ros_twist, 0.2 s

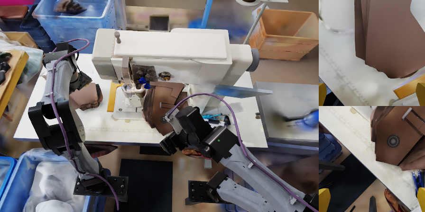R 177 -50 180, 40 40 -82, 71 -70 0, 93. L 349 377 154, 12 24 -96, 82 -57 -4, 93. Camera -94 7 864, 49 1 -87, 5 -100 2

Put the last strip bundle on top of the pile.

right_twist: {linear: {x: 0.000, y: 0.000, z: 0.000}, angular: {x: 0.00, y: 0.00, z: 0.00}}
right_gripper: {position: 0.093}
left_twist: {linear: {x: 0.001, y: 0.001, z: -0.001}, angular: {x: 0.00, y: 0.00, z: 0.00}}
left_gripper: {position: 0.093}
